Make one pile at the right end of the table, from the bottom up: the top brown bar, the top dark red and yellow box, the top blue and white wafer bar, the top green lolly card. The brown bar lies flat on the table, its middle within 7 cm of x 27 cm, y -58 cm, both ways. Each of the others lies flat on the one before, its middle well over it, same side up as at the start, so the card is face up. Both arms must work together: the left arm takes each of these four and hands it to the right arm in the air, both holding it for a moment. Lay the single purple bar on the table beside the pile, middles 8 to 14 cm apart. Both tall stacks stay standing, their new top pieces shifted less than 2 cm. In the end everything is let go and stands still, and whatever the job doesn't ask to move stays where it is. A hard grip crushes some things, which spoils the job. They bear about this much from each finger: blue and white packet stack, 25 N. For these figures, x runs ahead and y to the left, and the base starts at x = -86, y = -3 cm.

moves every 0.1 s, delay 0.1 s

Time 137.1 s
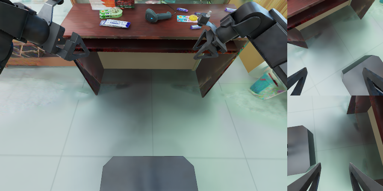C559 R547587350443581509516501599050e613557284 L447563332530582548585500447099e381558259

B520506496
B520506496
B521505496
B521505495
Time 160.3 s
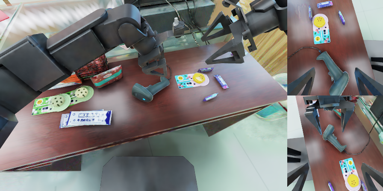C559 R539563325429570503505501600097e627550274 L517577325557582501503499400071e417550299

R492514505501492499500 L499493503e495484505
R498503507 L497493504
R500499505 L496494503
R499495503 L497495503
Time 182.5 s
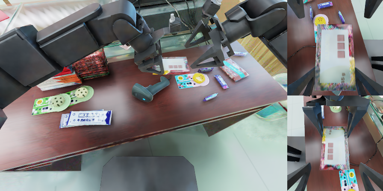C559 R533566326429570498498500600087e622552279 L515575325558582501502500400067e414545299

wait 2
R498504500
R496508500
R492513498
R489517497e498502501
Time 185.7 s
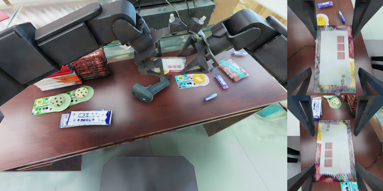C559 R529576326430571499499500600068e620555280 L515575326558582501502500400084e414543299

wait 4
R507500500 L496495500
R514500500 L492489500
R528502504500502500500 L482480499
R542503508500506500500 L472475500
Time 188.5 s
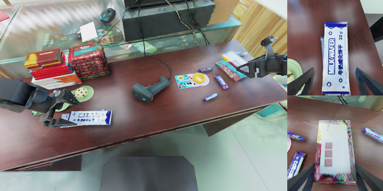C559 R610605353467571563588500547068e637555249 L440607295558581501502500400074e370534244

R503503500 L498504500
R501503499 L498504500
L499504500
L499503500
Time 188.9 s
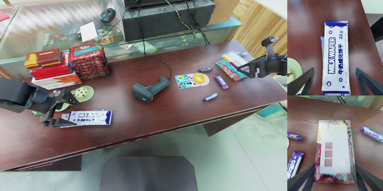C559 R611605353468571563589500546068e637555249 L440608295558581501503500400074e371534244

hold
hold
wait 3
R501505499 L502506499
R502511498 L503511498
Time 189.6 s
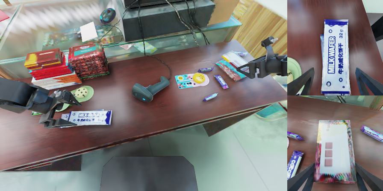C559 R611605353468570563589499546068e637556248 L440609295557582502503500400074e371535244

R502516497 L505513497
R502517496 L504512498
R501515496 L502509499
R501513496 L502507499
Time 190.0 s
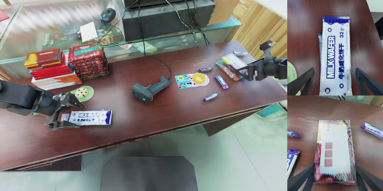C559 R612609353468570564589499546068e636557248 L441612295558582502503500400074e371537245

R500509497 L501504498
R499507498 L501502498
R498505498 L500501498
R498505498 L501501498
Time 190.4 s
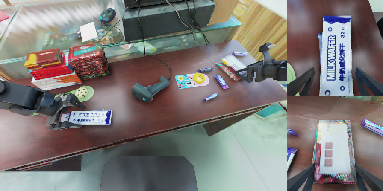C559 R613611353468570564589499545068e636557248 L441613295558582502503500400074e372538245

R498504498 L500501498
R498504498 L500501498
R498503498 L500501498
R499502499
L500501498
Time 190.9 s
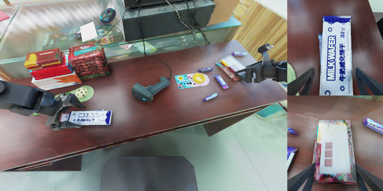C559 R612612352468571563589500546068e636557248 L441614295558582502503500400074e372538245

hold
hold
hold
R500500500500500500518 L500500500500500500495
R500500500500501500518 L500500500500500501495
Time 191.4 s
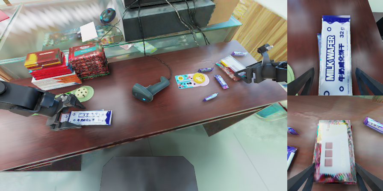C559 R612612352468571563589500546070e636557248 L441614295558582502503500400073e372538245

R500500500500501500514 L500500500500500501494
L501499500500500499494
L501498501500500499494
L499499501500500500494
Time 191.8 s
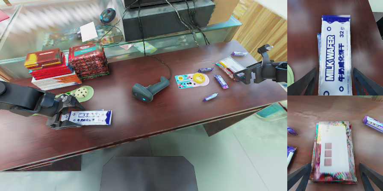C559 R612612352469571563589499545085e636557248 L441614295558582502503500400062e372538245

L500499501500500500494
L500499501500500500494
hold
hold
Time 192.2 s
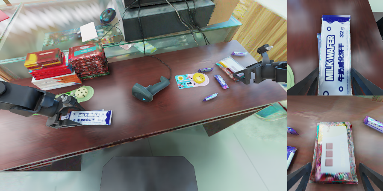C559 R612612352468571563589500545085e636557248 L441614295558582502503500400056e372538245

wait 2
L500499501500500500495
L501499501500500500495
L501493501500500500495
L501487501500500500494
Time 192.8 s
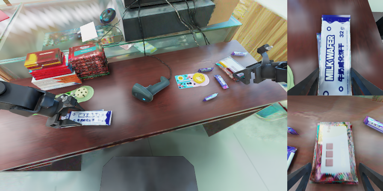C559 R612612352468571563589500545085e636557248 L441614295558582501503499400054e372537245

L501475502501500500495
L501466501501500500495
R501493499 L510458506502501501507
R501486498 L522455511
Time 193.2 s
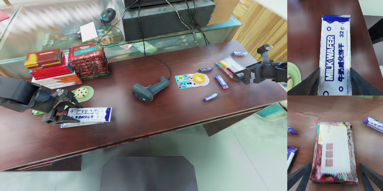C559 R611612352468571563589500545085e636557248 L442603295557582500505497400052e371535247

R501471496501499500500 L544462518503502499500
R502459495501498500500 L559474520502503499500
R488448491502491498500 L570480519500504497500
R469447488503485498500 L568479521501504498500
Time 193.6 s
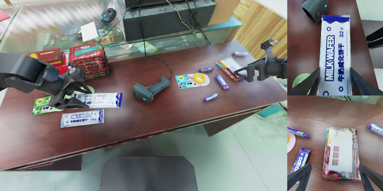C559 R609604349465572560588502548085e638554246 L458591303556583502506499400052e375537255

R448448486503479500500 L564479522501503499500
R441449486503477500500 L565479522501502498500
R442448487504476499495 L565480522e544522549
R441453483503476499495 L562481522e548517547
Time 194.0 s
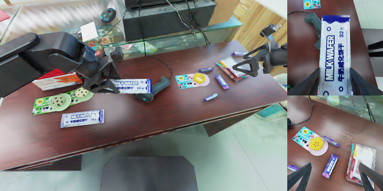C559 R586585341447571546568503573084e639550248 L485583313556583501503499400052e390546277

R440455483503476499495e493500523 L559482523
R439454483503476500500e490501529 L553481525
R434455484503476502500 L543488520
R437456483503476500500 L537492516
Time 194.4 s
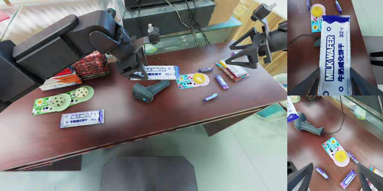C559 R567570334437571530545502589079e637549256 L505577321558581502503500400052e405549291

R439463484503476500500 L524495511
R439471485503475500500 L517496510e515488514
R451497490501479500495e480492539 L507499505e505487509
R463516497501483500495e482494529 L501500503
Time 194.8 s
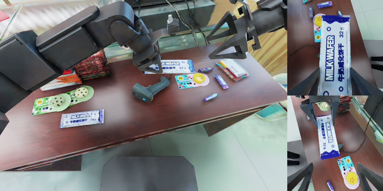C559 R543559327429569509513501599078e629549272 L514575325558581501503500400052e413548297

R483526502499491497500
R491519507499496499500
R495507505
R500504505e500494504
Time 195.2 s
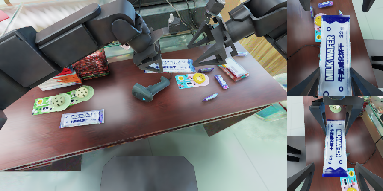C559 R534565325428570499498500600073e624549279 L514574325558582502503500400052e414546298

R504502504e503492501
R505502505
R505498506
R505498506
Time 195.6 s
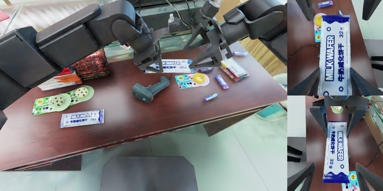C559 R532566325428569497497501600073e623549280 L514575325557582501503500400053e414546298

R504499504
R504500503
R502501502
hold
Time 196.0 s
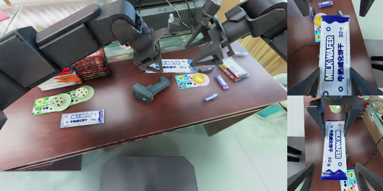C559 R533566326428570498498500600073e623548280 L514575325557582501503500400053e414546298

hold
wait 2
R497504499
R495508499
R490514497
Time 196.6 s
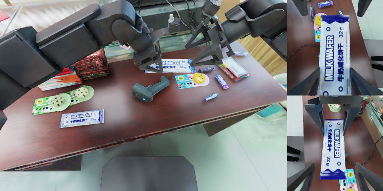C559 R534566327429570500499499600073e623549280 L514575325557582501503500400053e414546299

R488518496
R486520494 Le499493502
R486518495 Le499492502
R489514497
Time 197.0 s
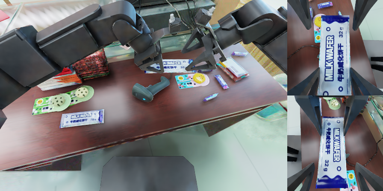C559 R531572327430571500499498600073e622551280 L515575325558582501502499400053e414545299

R491512497
R493508497
R494506497
R496504497499500501495
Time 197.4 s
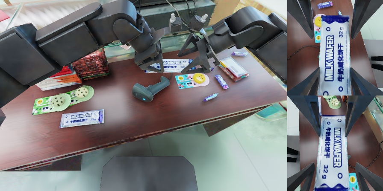C559 R529575327430571500499499600073e620554280 L515574325558582501502500400053e414544299

R496503497499500501495
R496503497499500501494
R496503497499500501494
R496502497499500501494
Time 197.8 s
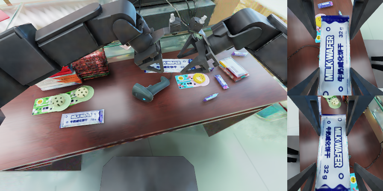C559 R529576326430571499499500600064e620554280 L515575325558582501502500400053e414544299

R498500499500500500494e501497501
R499499499500500500494e501496501
R501499500500499499494
hold
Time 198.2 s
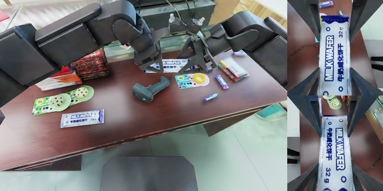C559 R528576326429570499499501600057e620555280 L514575325557582501503499400053e414544299

hold
hold
R500499500500500500495
R500498500500500501507
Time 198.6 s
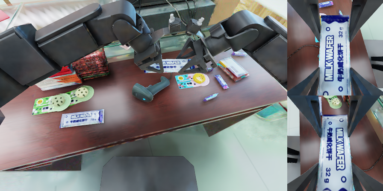C559 R528576326430571499499500600056e620554280 L514575325558582501503499400053e414544299

hold
hold
hold
hold
L501500501500501500521
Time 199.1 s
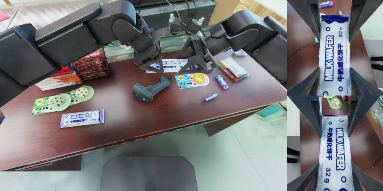C559 R528576326429571499499500600055e620554280 L514575325558582501503499400053e414544299

L500500501500501500521
L500501501500500500514
hold
hold
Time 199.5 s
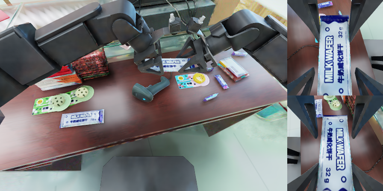C559 R528575326429570498498501600055e620554280 L514575325558582501502500400072e413544299

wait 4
R507502500 L496495500
R513502500 L492489500
R528503503499503499500 L483479499
R541503507499506499500 L472473499
R556507515499514500500 L455483497502498499500e460482478
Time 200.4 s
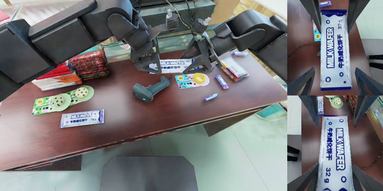C559 R535575326429571500498499600055e624552276 L509570325557582499502498400072e408541296

R563511519499521501500 L444496494502497498500e452488466
R571517522498526499500 L432511489500497500505
R574516524498528499500 L431518486499497499505
R574515526499529500500 L432520485499497499505
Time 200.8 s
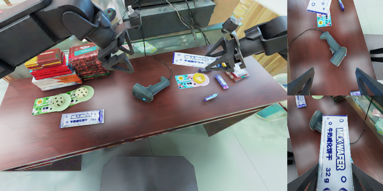C559 R560580335432570521529500596055e634549263 L485572322559581502504499400076e391536283

R574516525499529500500 L430519488500496500500
R573520524499529500500 L430518490501496500500
R572523524499529500500 L429519492500495500500
R567531520498528500500 L427521493499494501505e476493453
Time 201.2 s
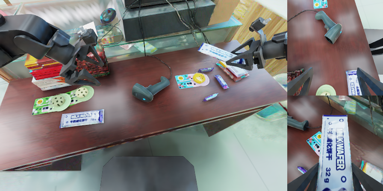C559 R586586346445570546564499577055e639548253 L460578316561579503505500400078e378533264

R562535518498527500500e499514486 L426521494500494501505e481493456
R549536512498523500500e496517490 L427520493500494500505
R539533511499520501500 L425519493499494501500
R520528506499512502500 L425519494499494501500
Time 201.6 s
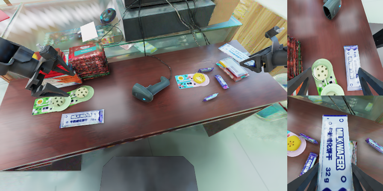C559 R606596352463571560584498554055e639550249 L436585312561579505508500400083e371530250

R513521503499508502500 L427521494499493500500
R510511501499505500500 L434527494500493500505
R505505500 L441532494500493499505
R501503500 L460532496499495498500
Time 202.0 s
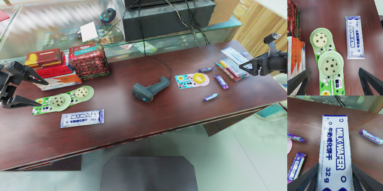C559 R611602354468571563589499546055e638553249 L409595308560579508513500401086e369530241

R501503499 L473531499500496498500
R500503500 L490525501e502504506
R501503499 L493519498e501497506
R501503499 L495510496
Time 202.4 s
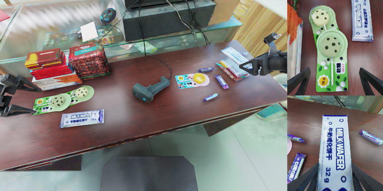C559 R611602354468571563589499546055e638553249 L399606308562578510517500401088e370534240

R501503499 L493502500
L498498501
L498498501
L498499500
L498499501
L498498500
L498499500
hold
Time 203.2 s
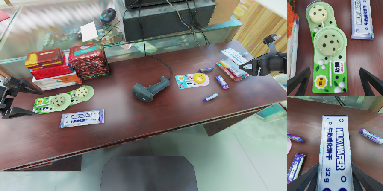C559 R611603353468571563589499546055e638553248 L398608307562578510517499401088e370534242

hold
hold
R500505500 L500501503501499500500
R500511499 L500503507
R500515499 L502507507501499500500
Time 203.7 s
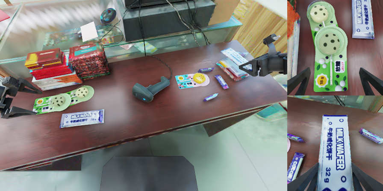C559 R611603354469571563589499545055e638554248 L398608308561578511518500402088e370533242

R499517498 L501511506
R500514498 L507517503
R499511497 L507521502e503506509
R499508498 L507519500e503504508
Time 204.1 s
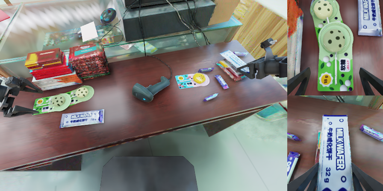C559 R612608354469570564590499544055e637556249 L397612310560579513519502402088e370535243

R497507498 L505513499499500500500
R497506498 L505507501
R497504498 L507506500
R497504498499499500519 L507505500
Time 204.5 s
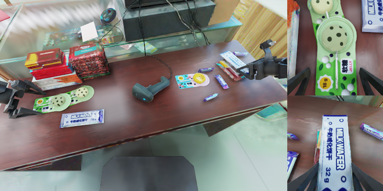C559 R612608354469570564590499544055e636556249 L397614310559580514519503402088e371535244

R497504498499499500519 L506505499
R497504498499499500512 L505504499
R498503498 L504504499
R499502499 L504504498
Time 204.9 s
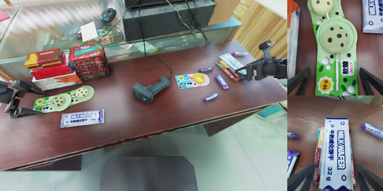C559 R612609353469571564589499545073e636556249 L398615311559579513519503402088e371536245

L503503498
L501502498
hold
hold
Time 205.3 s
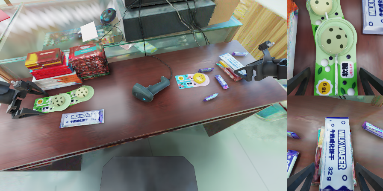C559 R611609353469571563589499545073e636556249 L398616310560579513519502402088e371536245

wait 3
L502501500
L503502500
L503501501
L502500501
L502500501501500500494
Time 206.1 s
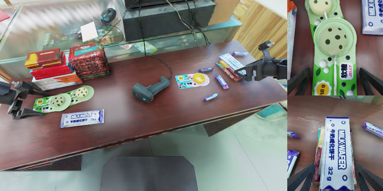C559 R611609353469571563589499545073e636556249 L399616310560579513519501402088e371536245

L502500501501500500494
L502500501501501500489
L501500502501501500489
L501500502501501500489
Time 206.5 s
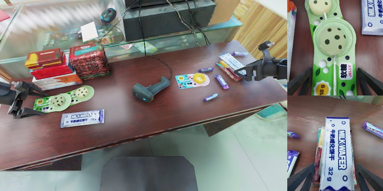C559 R611609353469571563589499545073e636556249 L399616310561578513519501402079e371536245

L500500502500501501489
L501500502500500500494
L501500502500500500494
L501500501501500500494
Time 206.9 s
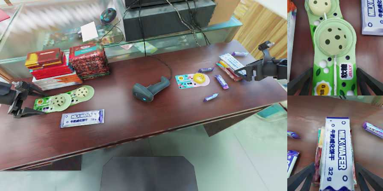C559 R611609353469571563589499545073e636556249 L399616310561578513519501402077e371537245

L501499501501500500504
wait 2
R500493499 L501494500
R501487498 L501487499
R498471496501498500500 L501472496
R498458495 L501459495
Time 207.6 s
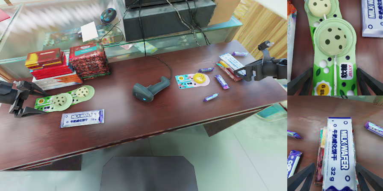C559 R609608352467572561589502546073e637554248 L402614310561578512518501402077e371535244

R484447492503491499500 L510450497501501501500
R465445488503484500500 L525447499
R445447485504479500508 L550458506501504500500
R438446486505476500508 L562471508501505501500
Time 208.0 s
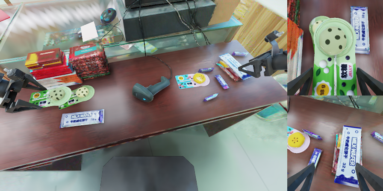C559 R602595346459573555582503557074e640549246 L409599310560579512519500402077e369530242

R437447484504475500509 L568481507500505501500
R438451483504476500505 L576485504499507499500
R436453482504475500507 L576482505500507499500
R435453481503475500505 L574481506500506499500
